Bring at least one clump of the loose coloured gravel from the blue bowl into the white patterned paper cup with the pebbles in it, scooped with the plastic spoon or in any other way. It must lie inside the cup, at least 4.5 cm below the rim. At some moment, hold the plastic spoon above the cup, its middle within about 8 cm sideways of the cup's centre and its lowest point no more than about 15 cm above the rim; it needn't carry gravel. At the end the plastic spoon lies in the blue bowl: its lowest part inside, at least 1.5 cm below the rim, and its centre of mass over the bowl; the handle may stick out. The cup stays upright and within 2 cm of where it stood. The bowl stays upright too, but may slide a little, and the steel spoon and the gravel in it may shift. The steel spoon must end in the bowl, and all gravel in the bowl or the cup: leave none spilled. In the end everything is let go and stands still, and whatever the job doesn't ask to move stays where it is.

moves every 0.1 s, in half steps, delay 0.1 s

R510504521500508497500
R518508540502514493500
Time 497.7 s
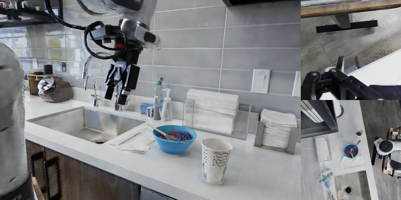C512 R475534382476595480445504584087e412430314

R530514566504524489500
R536516585502530487500
R537514589502532487500
R541516594502534487500
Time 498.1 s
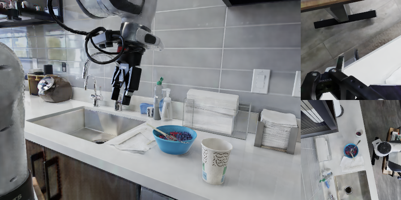C512 R478536389480597484454505589087e415429317

R544516594504536489500
R543516590504534489500
R546518590504536489500
R545520593504536489500
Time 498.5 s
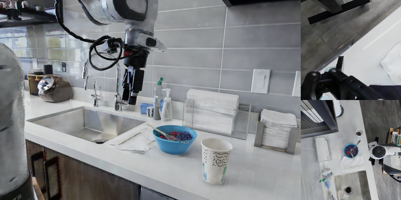C512 R484539401485598489469506595087e421427324

R543518587504534489500
R544520588504534489500
R547522592502536487500
R547522586502534487500
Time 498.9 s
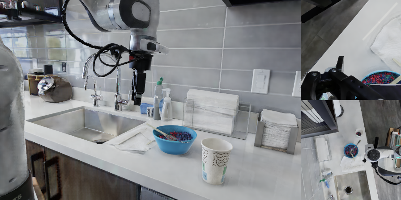C512 R489542414490599493485505599087e428427332

R550526586501532486500
R553528586501534486500
R550528583501532486500
R548528580502530487500
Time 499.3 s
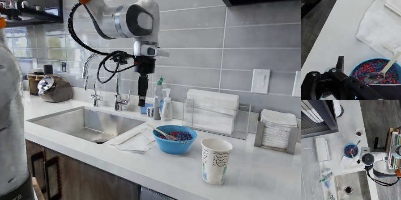C512 R494546426496600496501504600087e435427339

R544526573502528487500
R539522564502526490500
R536518554502522490500
R531514545501518492500
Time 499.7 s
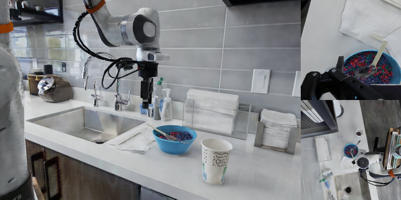C512 R499550435501600498514502599087e443429346

R524508534500512494500
R520506530500510494500
R518504527500510494500
R518504527500510494500
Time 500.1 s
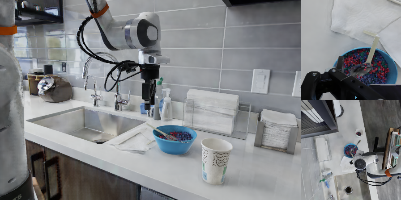C512 R501552439503600498520502598087e446430349

R516506525500510494500
R515506527502508493500
R515506527502508493500
R511504522502506496500
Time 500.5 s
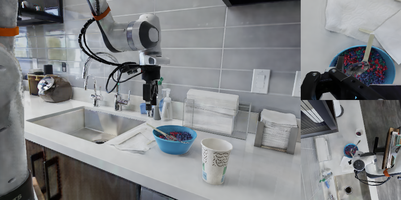C512 R503553442505600498524501597087e448431351

R509500516
R508498512
R506496510
R507496508
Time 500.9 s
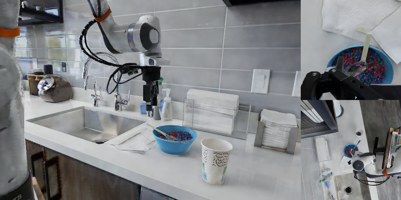C512 R503554443505600498525500597087e449432352

R507496508
R504498507
R502500506
R501500504
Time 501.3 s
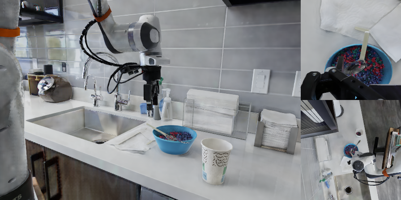C512 R504553444506600498526500597087e450432352

hold
hold
hold
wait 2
R496514498500502500460
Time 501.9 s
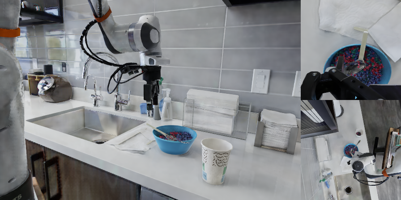C512 R504553444506600498526500597087e450432352

R492528499499502498460
R483552499499504498460
R477572498499504498465
R479574494500504500475
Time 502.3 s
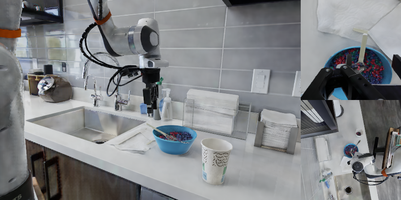C512 R504555445507600498527500596064e451433353

R484570493500504500484
R492556491500502500495
R498548491
R499536490
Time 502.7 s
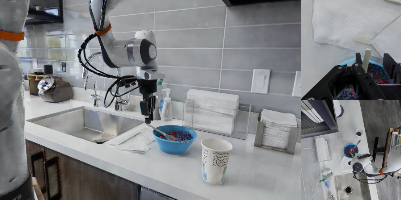C512 R501567446507600497529500596039e455435357

R499528490
R499516490502502499460
R499508490502502499460
R498502489502500499463
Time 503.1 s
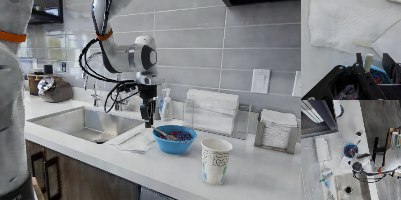C512 R501571446507600498529500596032e457437359

R500500487499500498473
R498500486499500498483
R497500487499500498491
R497500490500500500491
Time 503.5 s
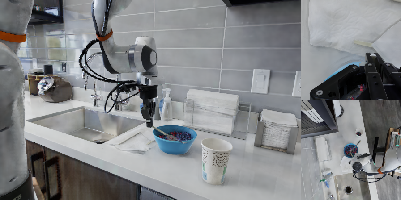C512 R501571446507600498529500596008e457437359

R497498490500500500491
R495498491
R495498494
R497498497
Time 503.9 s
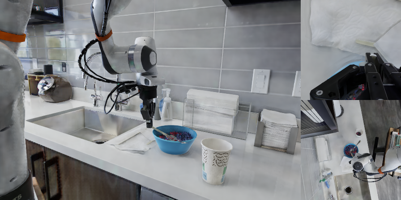C512 R501572444507600498529500596008e457437359

hold
R494484502504500507491
R488472505505500515491
R482454507508500525491
